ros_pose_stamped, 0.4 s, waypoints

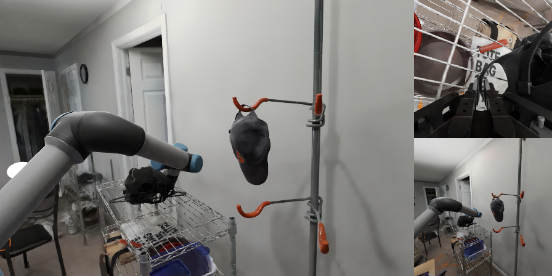R 614 532 30, -20 37 -90, -28 86 42, 8. Camera 133 -517 497, 59 79 -15, 80 -60 -4
pose: {position: {x: 0.6135, y: 0.5320, z: 0.0301}, orientation: {x: 0.162, y: -0.962, z: -0.206, w: 0.071}}
gripper: {position: 0.0080}

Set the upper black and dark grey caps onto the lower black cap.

pose: {position: {x: 0.6145, y: 0.5300, z: 0.0658}, orientation: {x: 0.162, y: -0.959, z: -0.219, w: 0.074}}
gripper: {position: 0.0003}
